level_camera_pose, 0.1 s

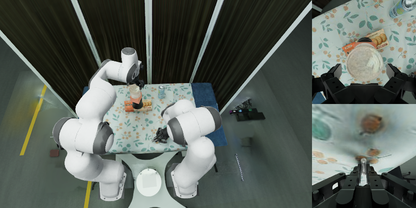R 25 1215 350, -66 71 -23, 33 0 -94, 10. L -132 932 638, -1 100 1, 94 1 -33, 85. Camera 1238, 2 88 48, 100 -2 0
R506804337434571477533500406010 L467733410499600501594501467085

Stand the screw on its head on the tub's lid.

R506804337434571477533500406000 L461724409500600500595500467085
